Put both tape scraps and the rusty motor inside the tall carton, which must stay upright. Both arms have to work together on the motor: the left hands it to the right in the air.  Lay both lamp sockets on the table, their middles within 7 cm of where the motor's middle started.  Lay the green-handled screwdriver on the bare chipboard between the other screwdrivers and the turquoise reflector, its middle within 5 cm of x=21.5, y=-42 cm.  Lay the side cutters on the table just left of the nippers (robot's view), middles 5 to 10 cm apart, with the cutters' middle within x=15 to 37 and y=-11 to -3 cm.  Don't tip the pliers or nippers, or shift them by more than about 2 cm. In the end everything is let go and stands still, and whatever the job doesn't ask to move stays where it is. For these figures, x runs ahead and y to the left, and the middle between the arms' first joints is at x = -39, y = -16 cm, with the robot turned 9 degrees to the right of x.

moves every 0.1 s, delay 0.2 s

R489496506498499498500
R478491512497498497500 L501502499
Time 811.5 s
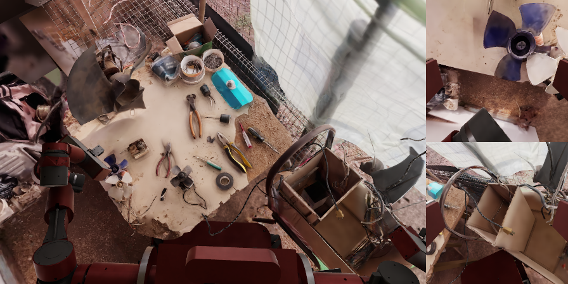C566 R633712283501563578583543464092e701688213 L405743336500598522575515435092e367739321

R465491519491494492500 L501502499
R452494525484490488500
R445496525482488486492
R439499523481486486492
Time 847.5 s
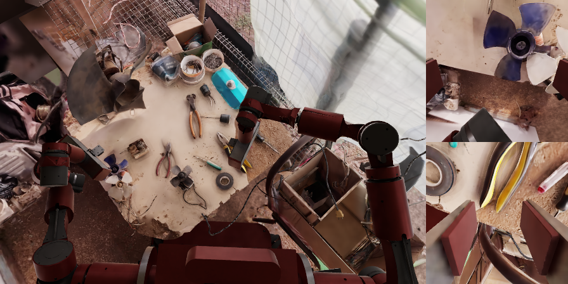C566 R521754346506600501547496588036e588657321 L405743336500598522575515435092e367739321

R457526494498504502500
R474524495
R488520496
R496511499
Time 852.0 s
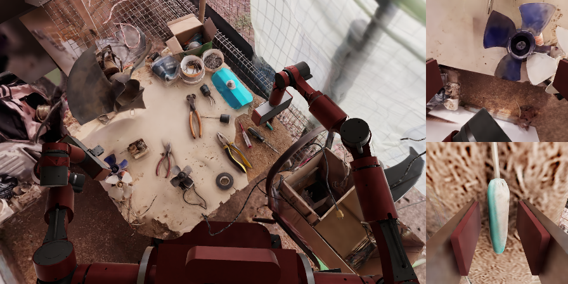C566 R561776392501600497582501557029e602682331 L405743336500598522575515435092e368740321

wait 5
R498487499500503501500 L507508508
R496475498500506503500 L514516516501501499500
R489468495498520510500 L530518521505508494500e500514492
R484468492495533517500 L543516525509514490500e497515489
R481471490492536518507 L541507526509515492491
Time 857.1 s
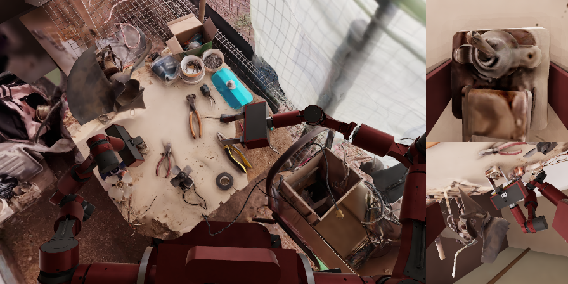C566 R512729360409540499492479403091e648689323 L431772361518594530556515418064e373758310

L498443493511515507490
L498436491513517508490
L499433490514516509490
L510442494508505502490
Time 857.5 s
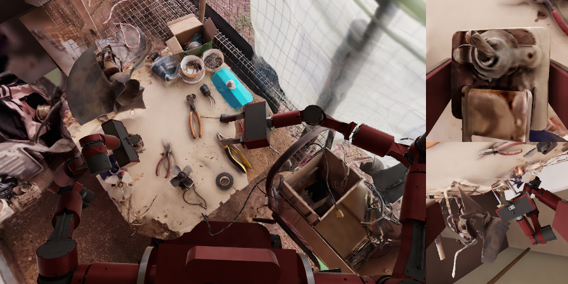C566 R512729360409540499492479403091e648689323 L431750357518591538538529412064e375746320

L521451498502494496490
L535466502494481488490
L545479506488471482490
L549491507485468481490
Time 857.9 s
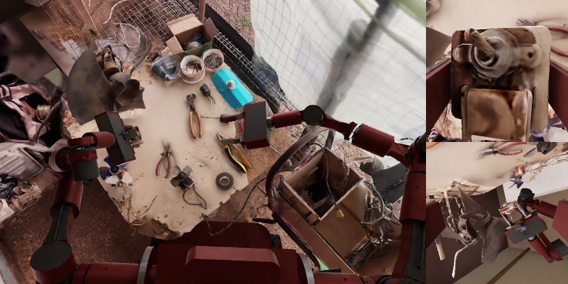C566 R512729360409540499492479403091e648689323 L439729356519588543548530418064e385731332

L550499507483467481490
L554505505481466482490
L556510503479466484490
L560515500480472486490e550510496
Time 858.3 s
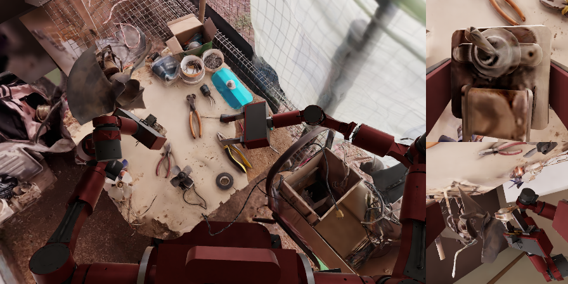C566 R512729360409540499492479403091e648689323 L463729358525593528590488459064e411731336

L563518497481477488490e546512492
L554518498486485492490
L547517500491491495490
L533513504495495498490
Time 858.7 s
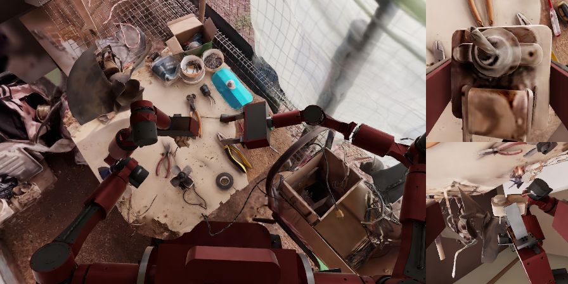C566 R512729360409540499492479403091e648689323 L488737357532594513595469494064e428735333

L521509507
L510504504
L502501501
hold
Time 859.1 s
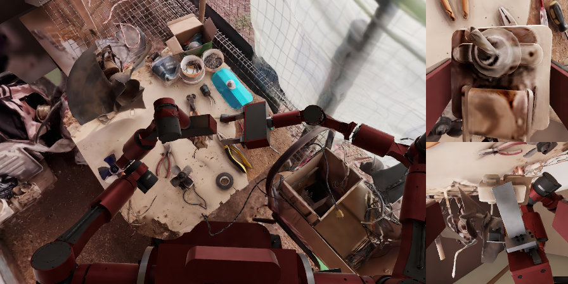C566 R512729360409540499492479403091e647689324 L495740358532594511595468498064e434736332

hold
R492505496
R484511492500501499500
R474515492
R465518493e473517510
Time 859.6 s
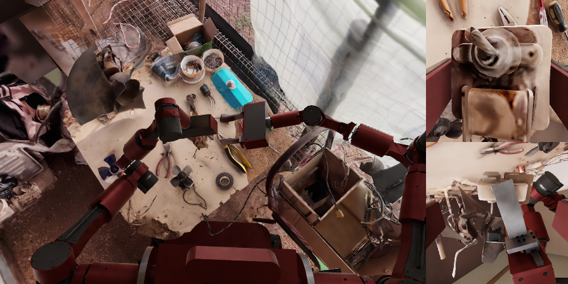C566 R509731359409541500491479403091e645690325 L495740358532594511595468498064e434736332

R469515494e475518508
R477511497
R483508498
R488506499
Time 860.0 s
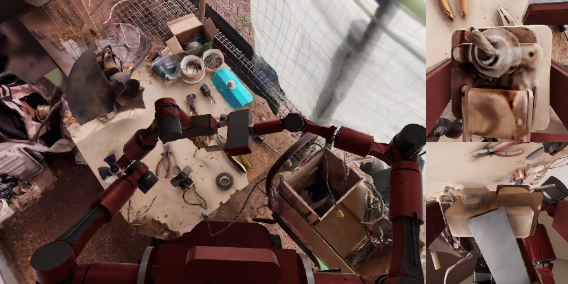C566 R497737357409541500491479403091e636695328 L495740358532594511595468498064e434736332

R494502500
hold
hold
hold
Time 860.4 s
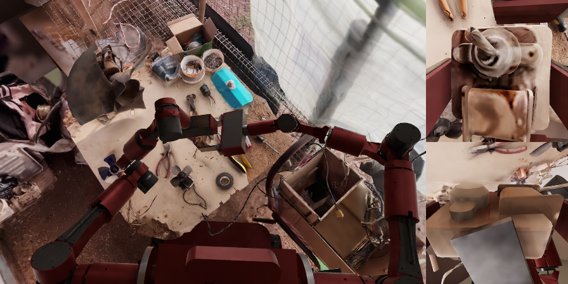C566 R494738357409541499491479403091e633696329 L495740358532594511595468498064e434736332

R501501499500501500460
R501501499500501500460
R500500500501500500460
R500500500500499500460
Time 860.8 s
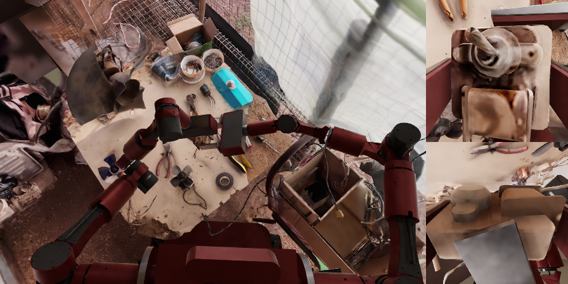C566 R493738358409541501490479403074e633696329 L495740358532594511595468497064e434736332

R500500500500500500460
hold
hold
hold
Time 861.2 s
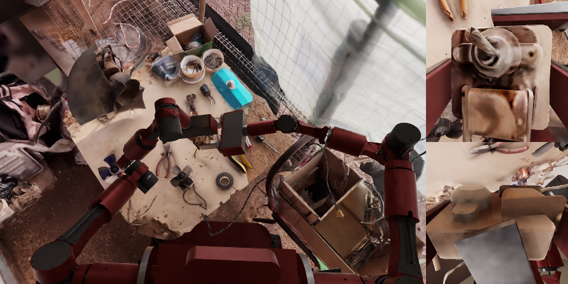C566 R493738358409541501490479403074e633696329 L495740358532594511595468497064e434736332

hold
L500500500500500500514
L500500500500500500514
L497489498500500500508
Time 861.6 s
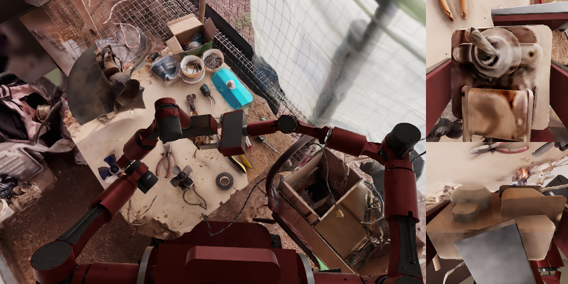C566 R494739357409541501490479403074e633696329 L496740359532594511595468498074e434735332

L492479496
L489470496
L488465496
L491473497
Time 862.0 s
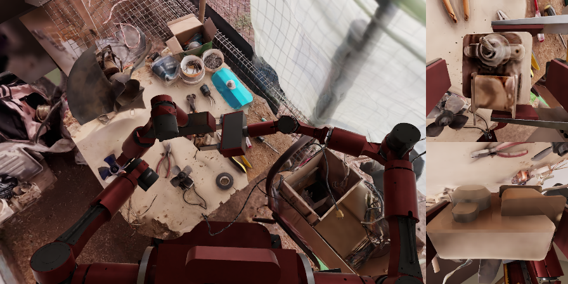C566 R494740357409542500490480403074e633696329 L493732358532594512595468498078e435731334

L494483497
L497492498
L499498500
hold
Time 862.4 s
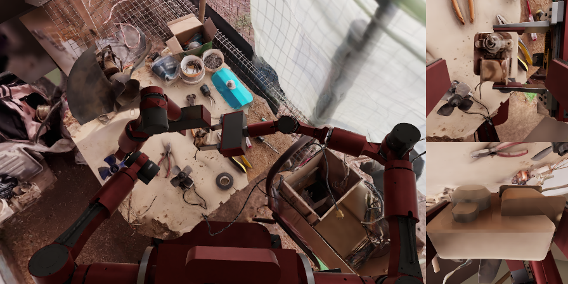C566 R494740357409542500490480403074e633696329 L490723357532594512595468498078e436725336

hold
R513499498502499499490
R525499496505497498490
R540497496515492494490
R550495495523487491490
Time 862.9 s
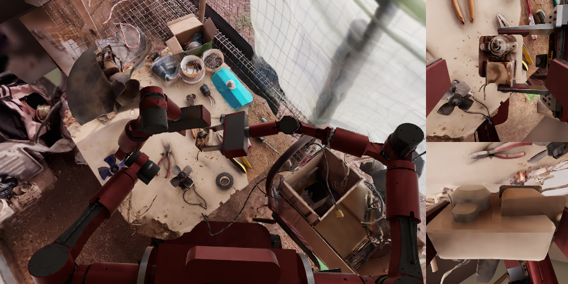C566 R499739356410543500492483402074e638693327 L490723357532594512595468498078e436725336

R556493495528483489490
R560493495531480487490
R562491494531477487490
R560492494530476487490
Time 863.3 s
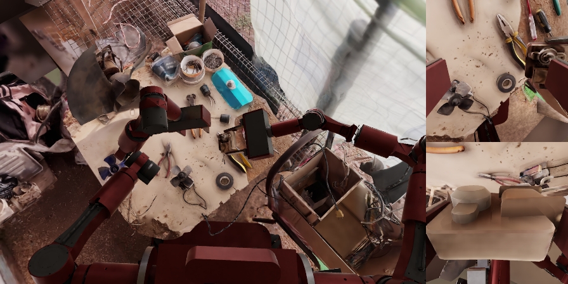C566 R522737352419559498519523405074e652683320 L490723357532594512595468498078e436725336

R559493493528474487490
R559493492526473487490
R559494490524471487490
R559495489522470487490
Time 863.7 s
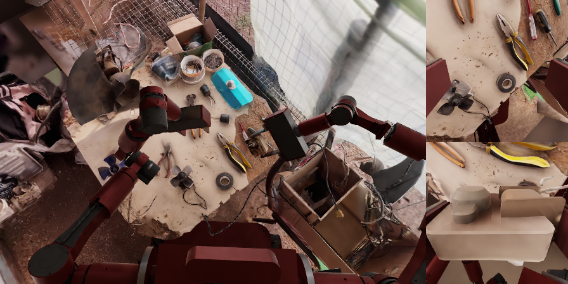C566 R548734347435576497561550438074e664674311 L490723357532594512595468498078e436725336

R558497487520469487490
R558497487519468488490
R558499487517466488490
R557501487516465488490e518489478
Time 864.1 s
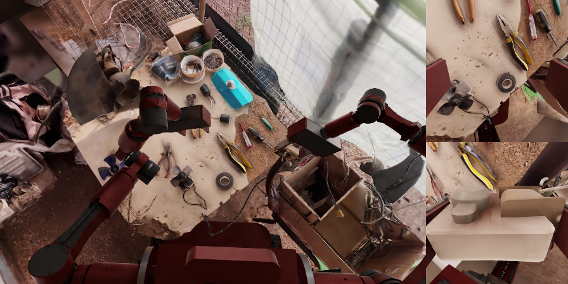C566 R573732340454588495588546493074e673668302 L490723357532594512595468498078e436725336

R554505489514465489490e517493479
R553508490512465490490
R551513495512464492490
R548517499511463493490
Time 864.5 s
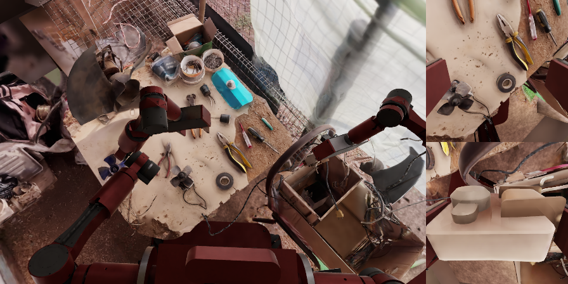C566 R596734334472596495582526551074e680667293 L490723357532594512595468498078e436725336

R545526504509462493490
R541533509509461494490
R535545513507464496490
R531554516506467496490
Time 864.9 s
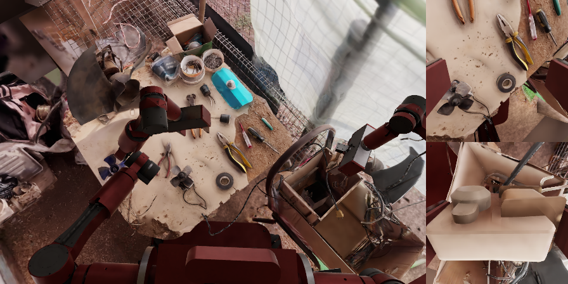C566 R615744335485599497538509592074e686672288 L490723357532594512595468498078e436725336

R519561512503477496490e499518508
R508565508500487495490e492517516
R497565501498494495490
R489565493497500495490
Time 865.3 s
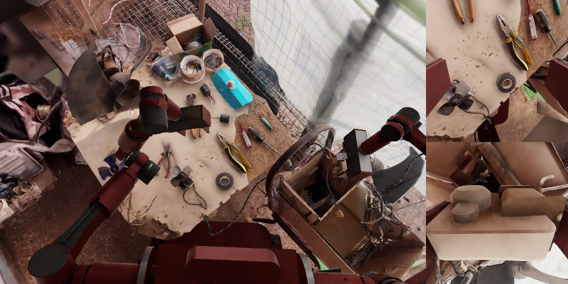C566 R624773340492600497503503600074e686683291 L490723357532594512595468498078e436725336

R487563485497501496490
R487561481496500496490
R495556482494498496490e481524520
R501552484493496497490e483523516
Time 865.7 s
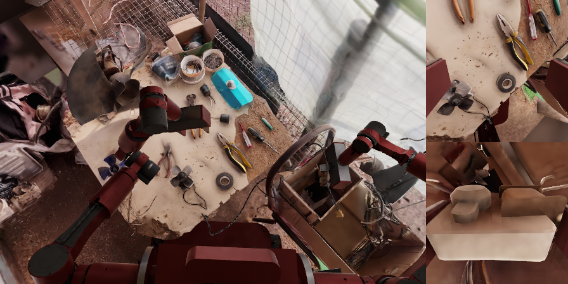C566 R619799335498600492503508600074e680693300 L490723357532594512595468498078e436725336

R506543489493496498490
R509536492493496498490
R507524496496497499490
R503514497497498500490
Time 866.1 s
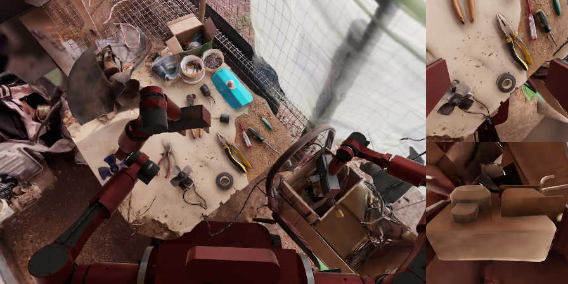C566 R621815331502599483499517599074e675700305 L490723357532594512595468498078e436725336

R502505499
hold
hold
hold
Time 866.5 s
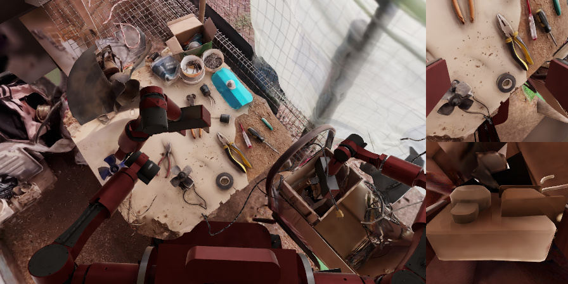C566 R622818331502598481497519598074e674704306 L490723357532594512595468498078e436725336

R501502499
R500503499
R500502500
R501502500
R500503500
R500500500
R500500500
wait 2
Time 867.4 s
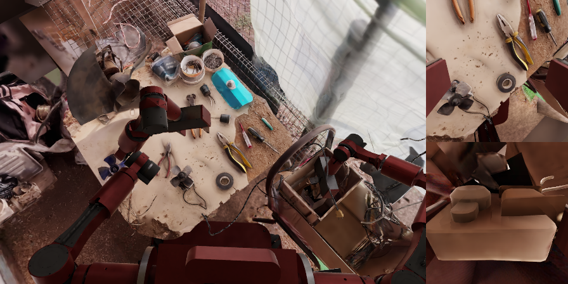C566 R622819331501598481497519598074e674704306 L490723357532594512595468498078e436725336

R500500500500500500519
R500500500500500500519
R501500500500500500511
hold
hold
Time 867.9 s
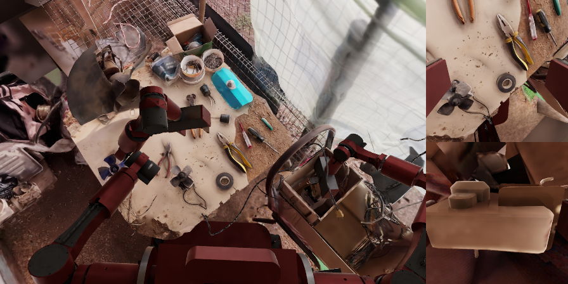C566 R622819331501598481497519598093e674704306 L490723357532594512595468498078e436725336

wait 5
R496488502502502500500
R493475504505503501500
R495455510507504502500
R497440514508504503500
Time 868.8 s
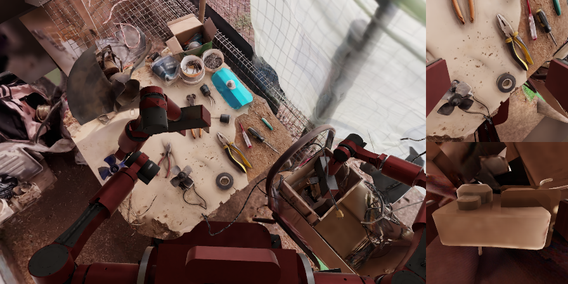C566 R620814331501599484499516599092e675700305 L490723357532594512595468498078e436725336

R503432516507502504500
R510430517506501504500
R512431512505499504500
R513430509504498504500e516465473
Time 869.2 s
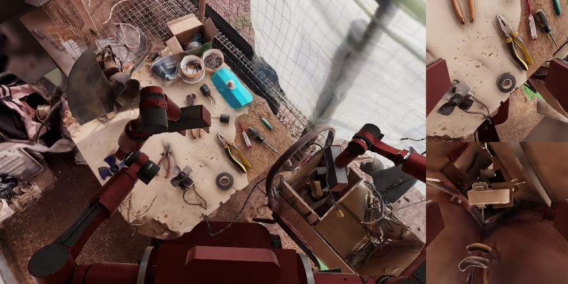C566 R621787338495600494502506600092e682686297 L490723357532594512595468498078e436725336

R511439506503499504500e512470476
R508448502503499504500
R506465500502499502500
R503477500502499501500
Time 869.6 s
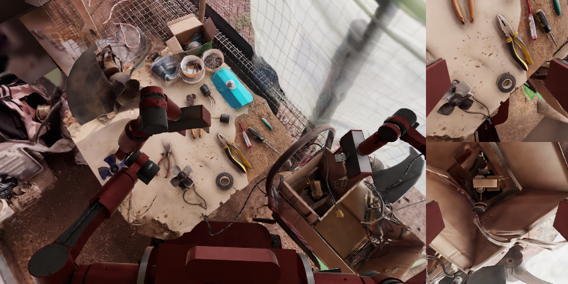C566 R626761340490599499499501600092e687675288 L490723357532594512595468498078e436725336

R501489500
R501497500
hold
hold
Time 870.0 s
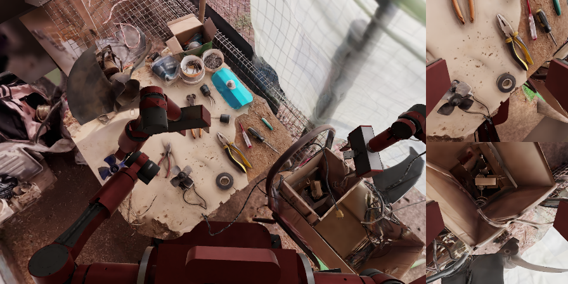C566 R627755340489599501498499600092e688672284 L490723357532594512595468498078e436725336

L501500501e501500500
L501499504502501499500e503502499
L501499507503501499500e505504497
L501500511504500499500e508505496
L501499514506500498500e511507495
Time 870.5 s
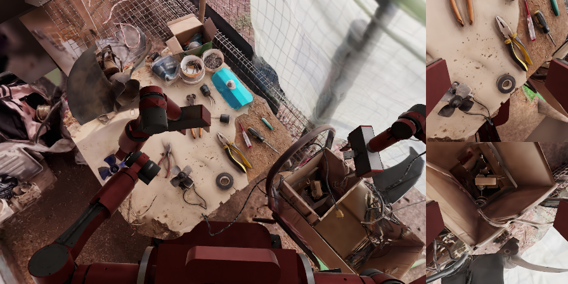C566 R627755340489599501498499600092e689672284 L490722359534593515594467495078e438726335

L501500516506501498500e514509493
L499501517506501499500e516509492
L497502518507499499500e517510491
L495503518507499500500e518511489
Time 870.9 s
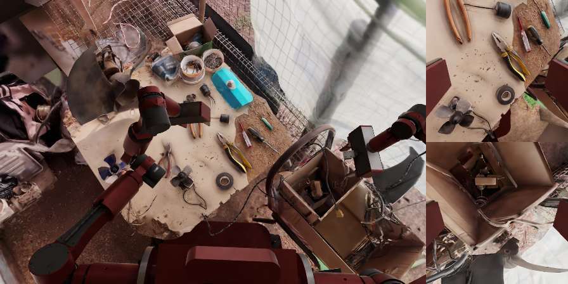C566 R627755340489599501498499600092e689672284 L491721365536590523593465490078e443728332

L491505518507499501500e520510488
L488508516506499502500e521511487
L485511514505498503500e521510486
L483513511504498504500e522510485
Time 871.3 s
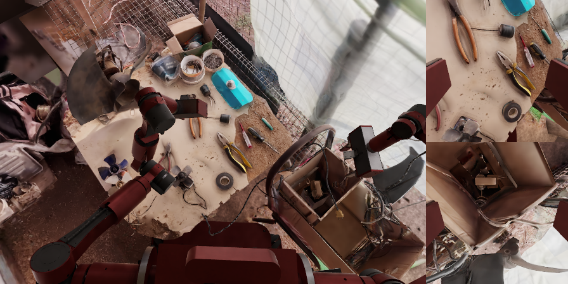C566 R627755340489599501498499600092e689672284 L487724373535588533594467487078e450733327

L481516507502498506500e522509484
L480519503500498506500e522508484
L479520499499498507500e521508483
L477522495498498508500e520507483
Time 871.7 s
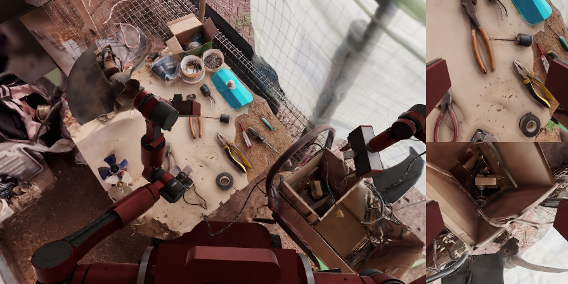C566 R627755340489599501498499600092e689672284 L479730377528588538596475488078e459737320

L478524490496499508500e520507482
L479523486495499508500e519505483
L480522484495499507500e517504484
L483522482494500507500e516503484
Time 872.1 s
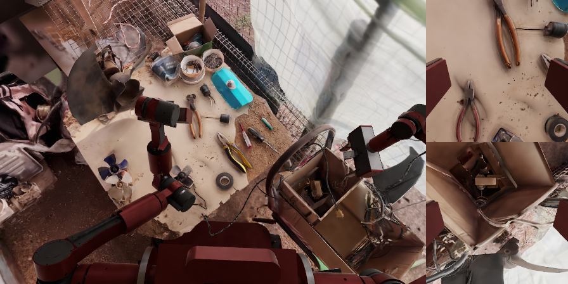C566 R627755340489599501498499600092e689672284 L469739374515593534599487490078e467739313

L485519482493501507500e514502486
L487516482493500506500e512501488
L489513483494501504500e510501490
L491511486495501503500e508501492
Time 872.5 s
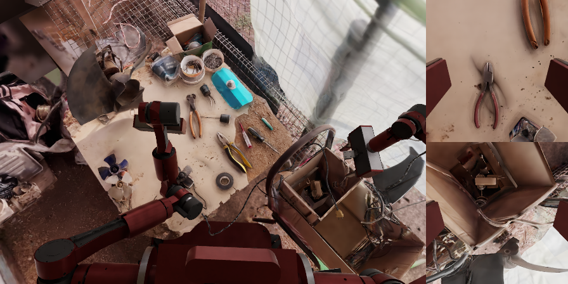C566 R627755340489599501498499600092e689672284 L461748366505597525599497489078e473741306

L494508489497500503500e506501493
L497504494e504501496
L500501498e501500499
hold
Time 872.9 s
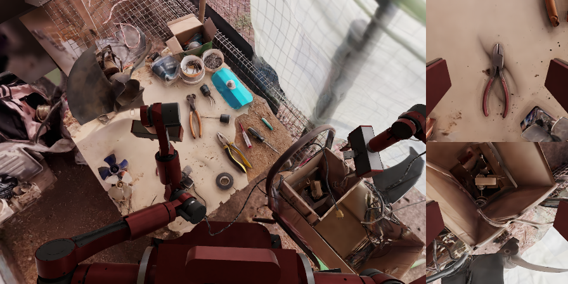C566 R627755340489599501498499600092e689672284 L459751362502598520599500489078e476741304

hold
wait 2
L500512500500501501460
L500523499501501501460
L500535500501500501485
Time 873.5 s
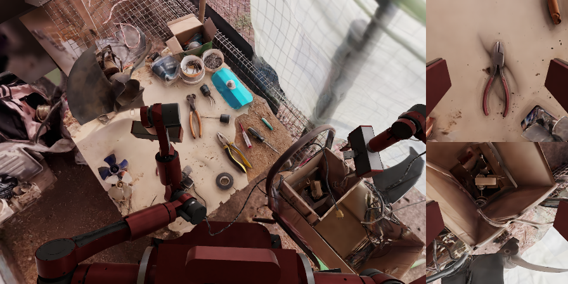C566 R627755340489599501498499600092e689672284 L459753362501598520599501489053e476743302

L500545502
L501540502
L500532502e489522489
L500522501e488517494
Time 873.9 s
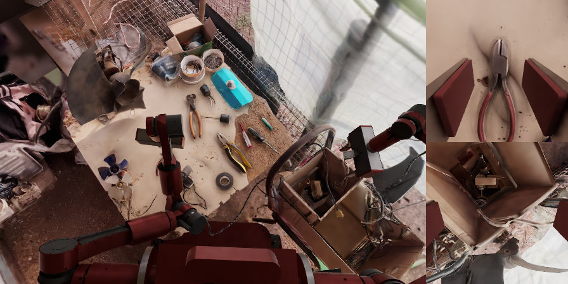C566 R627755340489599501498499600092e689672284 L459770362501598521599501489039e475752295

L499515501
L499507500500500500461
L500501500500500500461
L500500500500500500481
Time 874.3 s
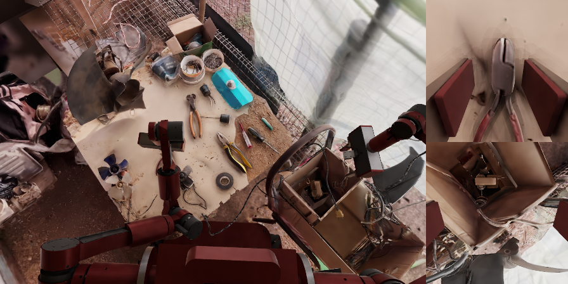C566 R627755340489599501498499600092e689672284 L459776363501598521599502489019e472757292

L500500500500500500481
L500500500500500500481
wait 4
L509493508
L517485516
L521474532505492500490
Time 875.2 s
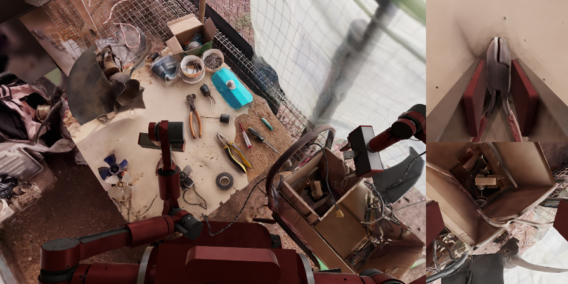C566 R627755340489599501498499600092e689672284 L461775364500598521599502489014e474754294

L522467545509485500492
L515474555503487500500e492467536
L500500500500500500500
L500500500500500500500
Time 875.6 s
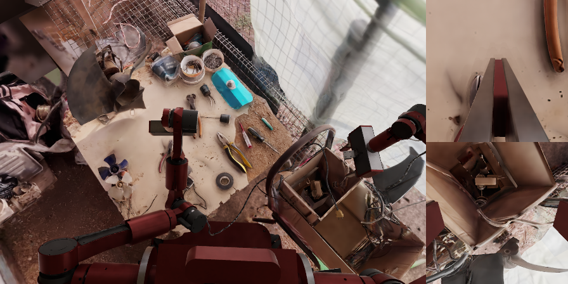C566 R627755340489599501498499600092e689672284 L470765381497596526600501505000e475747299

L505500513499495499500
L501497507
hold
hold
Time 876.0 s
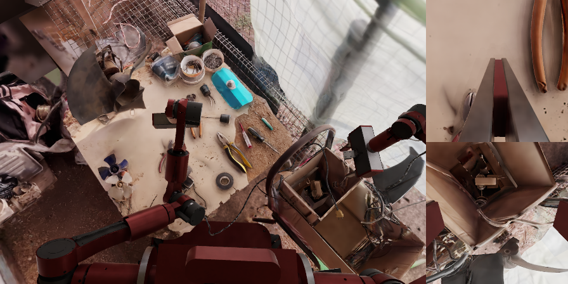C566 R627755340489599501498499600092e689672284 L470764382498596527600501505000e474745302

hold
L495500490499503500539
L489500480499506501539
L485501471499507501518
L482502466499508500500
L486502474500506500500e491517494
